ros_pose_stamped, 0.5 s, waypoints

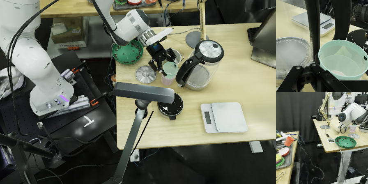R 518 -262 103, 9 -93 -36, -99 -11 4, 73. Camera 108 -578 836, 26 38 -89, 83 -55 1
pose: {position: {x: 0.5180, y: -0.2618, z: 0.1034}, orientation: {x: 0.622, y: -0.544, z: 0.410, w: 0.387}}
gripper: {position: 0.0727}

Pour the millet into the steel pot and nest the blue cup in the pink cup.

pose: {position: {x: 0.5214, y: -0.2597, z: 0.0962}, orientation: {x: 0.621, y: -0.544, z: 0.411, w: 0.386}}
gripper: {position: 0.0888}
